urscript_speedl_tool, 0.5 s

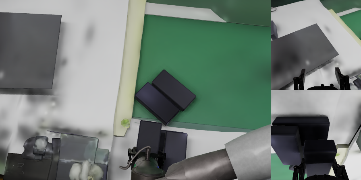R 32 896 110, 5 92 40, -99 0 13, 60. L -390 727 241, 40 59 70, 87 -2 -48, 70. Camera 995, 0 95 31, 100 0 0

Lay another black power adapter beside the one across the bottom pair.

speedl(in_tool([0.033, 0.002, 0.044, -0.01, 0.02, 0.01]), a=5) # right
rq_move(0) # right
speedl(in_tool([0.000, 0.000, 0.000, 0.00, 0.00, 0.00]), a=5) # left
rq_move(0) # left
